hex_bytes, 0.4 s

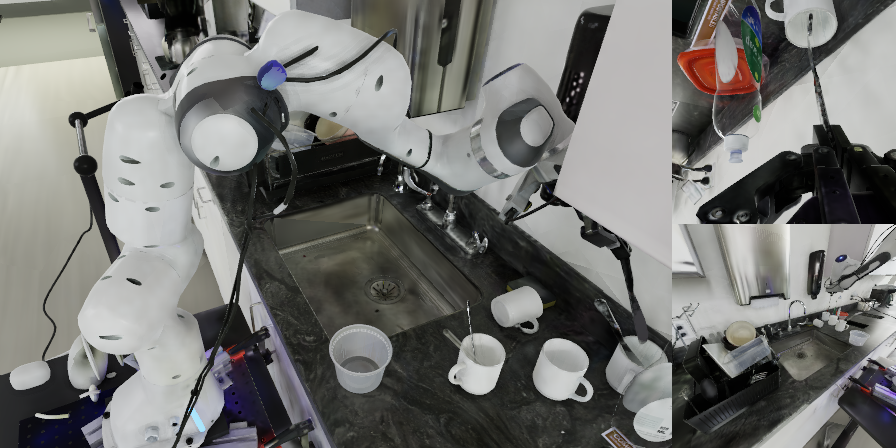R 463 480 597, 61 71 -34, 52 -4 86, 4. Camera 780, 0 59 81, 100 0 0

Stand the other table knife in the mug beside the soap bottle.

7FA7FC7FC803803800FFF
